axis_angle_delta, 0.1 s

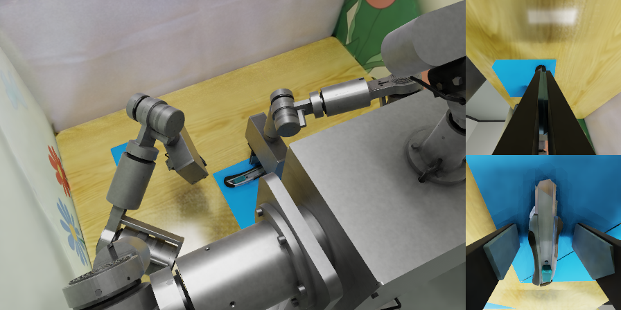R 362 -6 18, 0 12 -99, -100 -1 0, 61. L 376 162 144, 0 -34 -94, 100 -1 0, 0. Camera -123 306 992, 49 -23 -84, -43 -90 0

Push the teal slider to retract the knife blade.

right position: -0.1 0.0 1.2; rotation: -0.96 -0.06 -0.28 0.1; gripper: 5.9
left position: -0.2 -0.3 0.0; rotation: 0.47 0.59 -0.66 0.3
